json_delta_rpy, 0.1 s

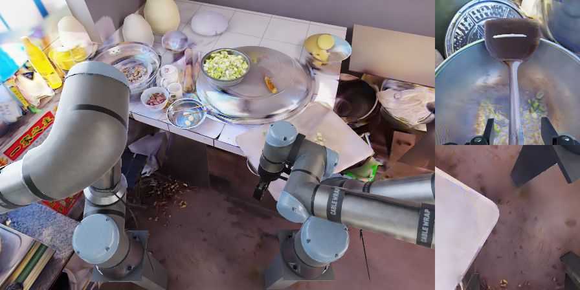R 205 -184 87, -6 3 -100, -85 53 7, 87. L -18 772 288, -38 44 -81, 77 64 -1, 52. Camera -193 -28 940, 57 1 -82, 0 -100 -1

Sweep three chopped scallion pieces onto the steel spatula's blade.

{"right": {"position": {"x": 0.4, "y": 0.3, "z": 0.1}}, "left": {"position": {"x": 0.3, "y": 0.0, "z": -0.1}, "grip": 0.59}}
